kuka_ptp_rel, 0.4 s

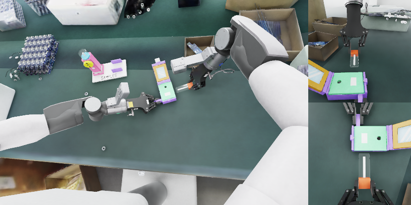R joints 76 41 -101 -57 27 -9 69, 473 -213 51, -12 41 -91, 97 26 -1, 24. L joints -50 33 100 -77 -53 -13 -14, 413 -67 16, 27 -87 -41, -96 -29 1, 10. Camera 152 -204 737, 33 19 -92, 6 -98 -18

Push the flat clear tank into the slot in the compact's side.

R: PTP_REL {A1 -1.56, A2 -6.29, A3 0.20, A4 11.27, A5 0.07, A6 -5.49, A7 1.77}
R: GRIP(11.1)
L: GRIP(0.0)
